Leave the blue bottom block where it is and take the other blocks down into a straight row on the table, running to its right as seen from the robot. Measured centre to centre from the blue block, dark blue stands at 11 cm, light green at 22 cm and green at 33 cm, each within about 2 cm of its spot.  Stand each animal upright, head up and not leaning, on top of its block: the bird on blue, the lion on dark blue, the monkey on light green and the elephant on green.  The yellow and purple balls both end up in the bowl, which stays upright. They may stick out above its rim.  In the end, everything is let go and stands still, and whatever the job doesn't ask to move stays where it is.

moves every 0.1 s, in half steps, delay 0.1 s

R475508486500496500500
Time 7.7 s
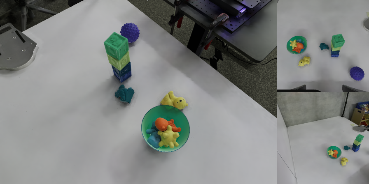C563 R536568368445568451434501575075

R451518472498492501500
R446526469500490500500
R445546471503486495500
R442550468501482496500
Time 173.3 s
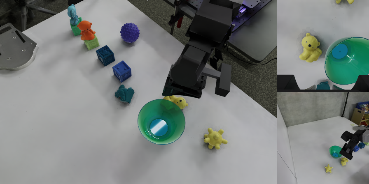C563 R521626315493598484467483407035

R513508489
R510506492
R508502492
R508500494
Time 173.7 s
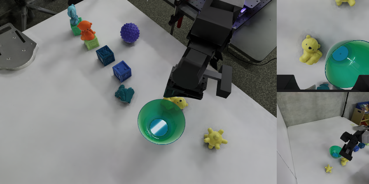C563 R522628315493599484468483407035

R508498494
R508498494
R506498493
R503496495
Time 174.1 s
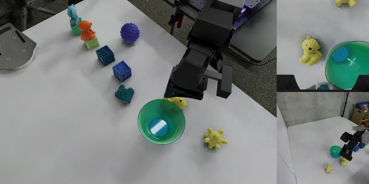C563 R523628315494599484468483407035

R501496496
hold
R499496498
hold
R498496500
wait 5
R500520492
R499538487
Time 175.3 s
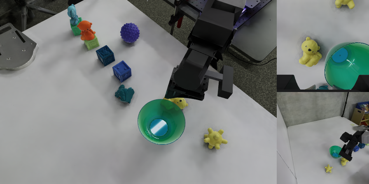C563 R523628314494598483468482407035

R501550488
R505560495505500497500
R503550495
R500536492
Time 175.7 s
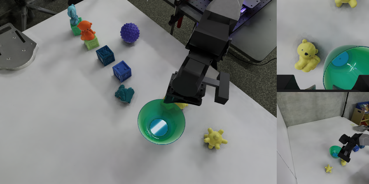C563 R523634312494598483468482407035

R500526492
R498518491
R498518491
R498520491
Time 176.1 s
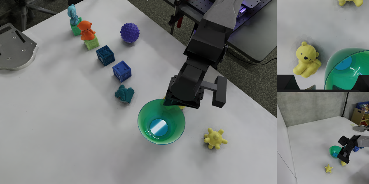C563 R523638312494598484468483407035

R498524491
R500524492
R498516491
R498506491
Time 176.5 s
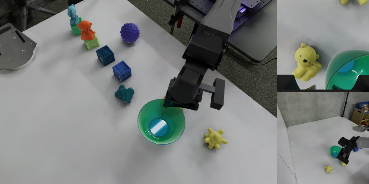C563 R523641312494599484468483407035

R498502491
R498500489
R498500489
R498500491
R498500491
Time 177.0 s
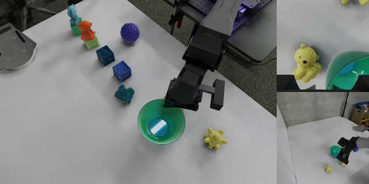C563 R523642312494599484468483407035

R497500495
R497500497
hold
hold
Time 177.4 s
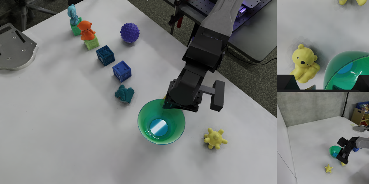C563 R523642311494598483468482407035

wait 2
R500502500502500500495
R500500500502500500495
R501500502502500500493
R501500504502500499493
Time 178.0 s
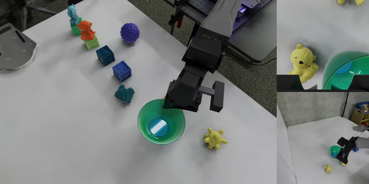C563 R522642310494598483468482407028

R501500504502500500495
R501500502500500500493
R500500500500500500493
R500500500500500500495
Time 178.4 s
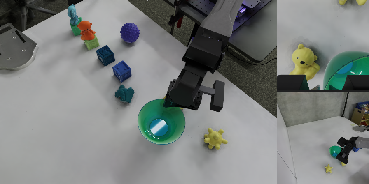C563 R523642311494599484468483407018

R500500500500500500493
R500500500500500500495
R500500500500500500495
R500500500500500500495
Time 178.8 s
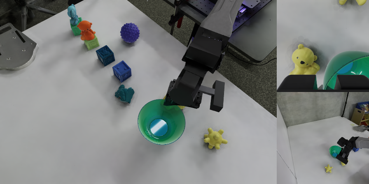C563 R523642311494599484468483407004

hold
hold
hold
R500500502500500500507
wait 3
R503500497
R508498492
R511498486
R513498480
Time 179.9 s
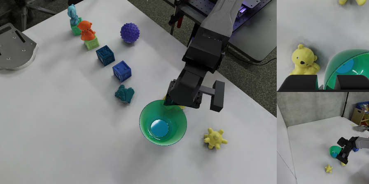C563 R523642310494598484468483407004

R515500479
R510502486
R507502487
R507502487
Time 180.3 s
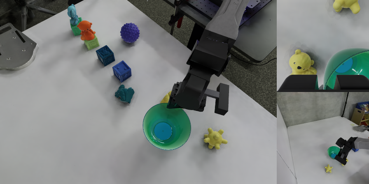C563 R525641308494598483469482407004

R508502485
R509502490
R506502493
R503502497
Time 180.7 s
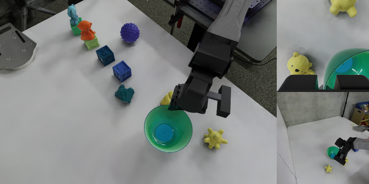C563 R526642306495598483468482407003

hold
hold
R494502499
R488504499
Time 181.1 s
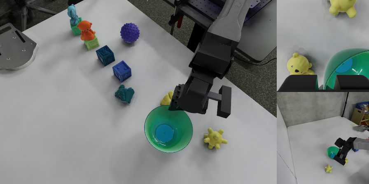C563 R526642306495598483468482407003

R490504500
R491504502
R493504504500500500534
R493502504500500500534
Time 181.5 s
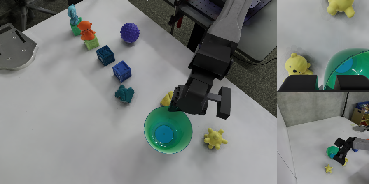C563 R526642305494598483468482407008

R493504504502500500524
R493504504
R495502503
R495500503
